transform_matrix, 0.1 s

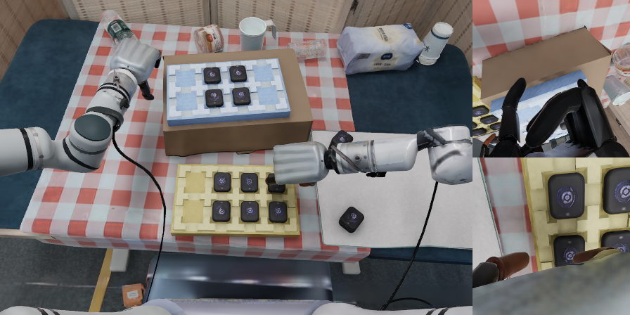R 333 -117 68, 1 0 -100, 10 99 0, 47, tips -5 88 130, -13 126 157, -17 76 90, -33 82 79, -47 83 64. L 555 203 141, 21 -41 -89, 96 -9 27, 74, tips 30 82 134, 44 144 144, 33 86 79, 49 84 69, 60 88 52. Camera 13 15 723, 50 -2 -87, 0 -100 2
right matrix: -0.995 0.103 0.007 0.333 0.103 0.995 0.003 -0.117 -0.007 0.004 -1.000 0.068; gripper: 0.047; thumb: -0.005 0.088 0.130; index: -0.013 0.126 0.157; middle: -0.017 0.076 0.090; ring: -0.033 0.082 0.079; little: -0.047 0.083 0.064
left matrix: 0.189 0.959 0.211 0.555 0.908 -0.089 -0.409 0.203 -0.373 0.269 -0.888 0.141; gripper: 0.074; thumb: 0.030 0.082 0.134; index: 0.044 0.144 0.144; middle: 0.033 0.086 0.079; ring: 0.049 0.084 0.069; little: 0.060 0.088 0.052

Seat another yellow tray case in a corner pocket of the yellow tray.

right matrix: -0.970 0.242 -0.001 0.318 0.242 0.970 0.003 -0.147 0.002 0.003 -1.000 0.073; gripper: 0.054
left matrix: 0.190 0.959 0.211 0.556 0.908 -0.090 -0.409 0.203 -0.373 0.269 -0.888 0.141; index: 0.044 0.145 0.144
